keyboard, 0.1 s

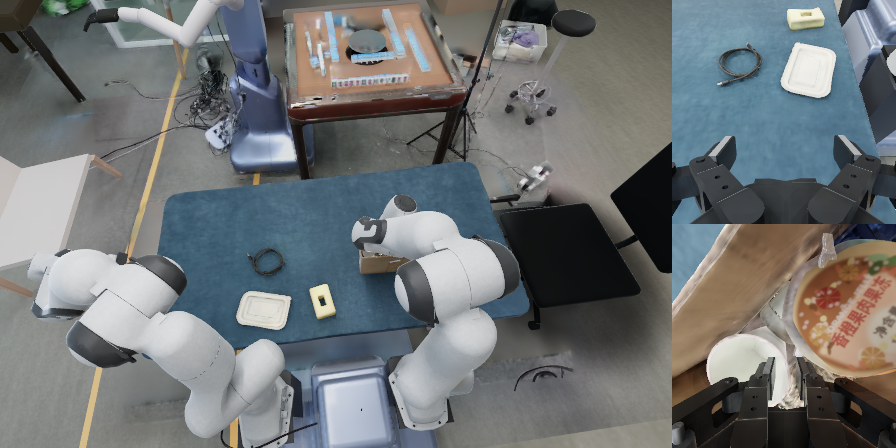R 126 1138 558, -16 99 4, 74 15 -66, 20. L -596 1037 387, 70 71 9, 13 0 -99, 85. Camera 1233, -2 86 50, 100 3 0

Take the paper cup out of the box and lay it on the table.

R> d1 r5 s1 x14
